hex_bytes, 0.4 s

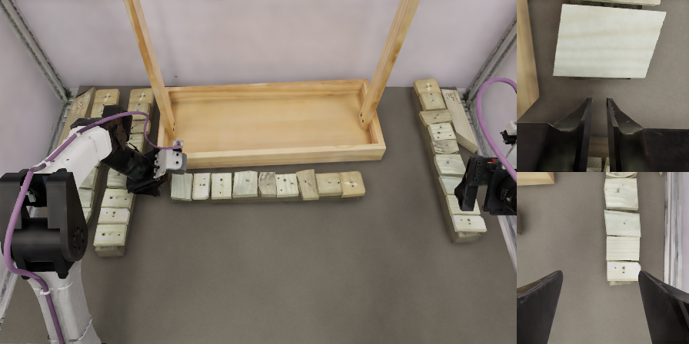R 425 678 357, 0 64 76, 100 0 -1, 80. L -247 843 449, 51 86 4, 8 0 -100, 16. Camera 875, -1 86 51, 100 1 0

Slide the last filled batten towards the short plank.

80B60289E66A6D098C17E8FF7E682886A80681DD0A
